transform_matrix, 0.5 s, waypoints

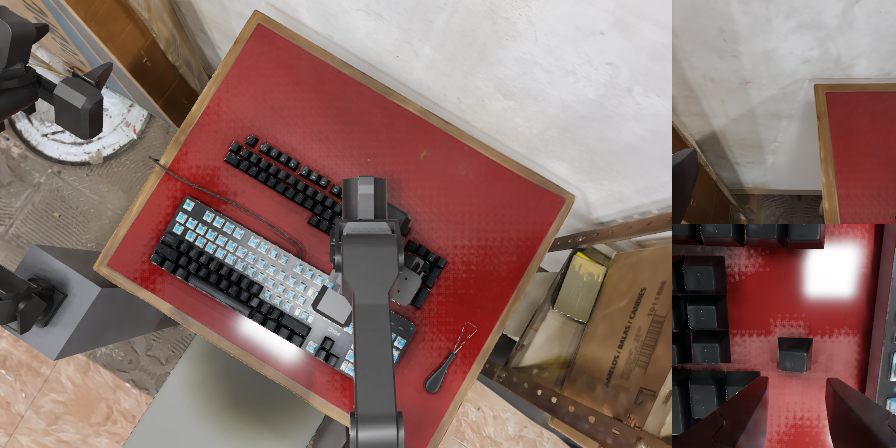R 329 -99 49, -1 0 -100, -100 -2 1, 23. L 352 320 290, 78 3 -63, 2 -100 -2, 86. Camera 292 -84 890, 8 6 -99, 53 -85 0
right matrix: 0.024 -1.000 -0.007 0.329 -1.000 -0.024 0.003 -0.099 -0.004 0.007 -1.000 0.049; gripper: 0.023
left matrix: 0.626 0.018 0.779 0.352 -0.006 -1.000 0.027 0.320 0.780 -0.022 -0.626 0.290; gripper: 0.086

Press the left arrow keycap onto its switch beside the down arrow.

right matrix: 0.025 -1.000 -0.007 0.329 -1.000 -0.025 0.005 -0.099 -0.005 0.006 -1.000 0.015; gripper: 0.022
left matrix: 0.625 0.019 0.780 0.352 -0.004 -1.000 0.028 0.320 0.780 -0.021 -0.625 0.290
